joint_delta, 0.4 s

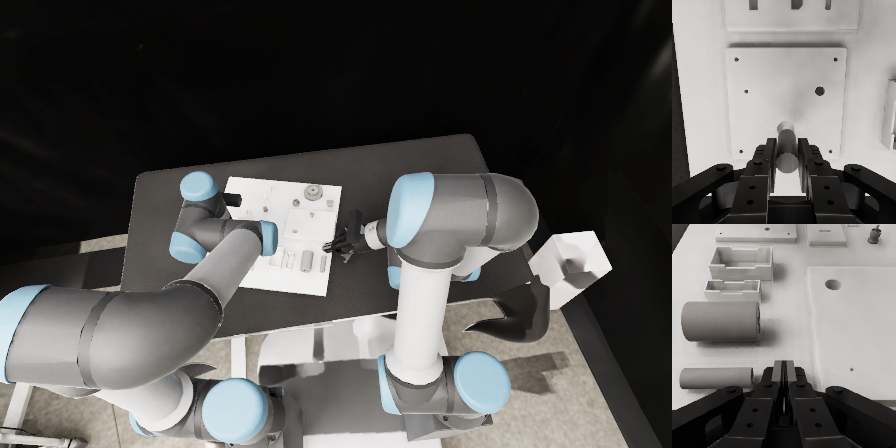R joints -187 -62 140 -176 -38 -80, 437 29 27, 18 77 -61, 98 -22 1, 1. L joints -190 -86 127 -132 -90 3, 440 306 86, 0 0 -100, -23 -97 0, 15. Camera -118 43 1085, 51 -3 -86, -10 -99 -2

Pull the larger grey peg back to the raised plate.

R498501500502497499499 L453534455526502454485
